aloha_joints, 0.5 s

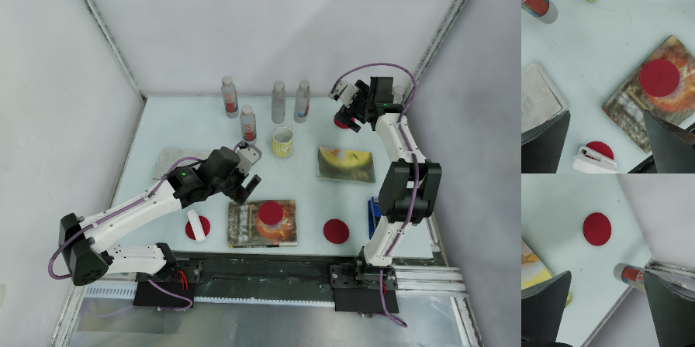R joints -2 106 91 -26 -15 -59, 519 -305 199, 74 23 -63, 65 -50 57, 86. L joints -50 71 61 -37 -12 0, 234 83 192, 59 -38 -71, -66 -74 -15, 87. Camera -175 -24 950, 50 5 -86, 4 -100 -3
[-0.879, 1.237, 1.063, -0.647, -0.211, 0.000, 1.00, -0.037, 1.852, 1.591, -0.458, -0.261, -1.037, 0.99]

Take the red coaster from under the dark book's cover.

[-0.986, 1.552, 1.260, -0.807, -0.143, -0.091, 1.00, -0.058, 1.807, 1.664, -0.481, -0.330, -1.003, 1.00]
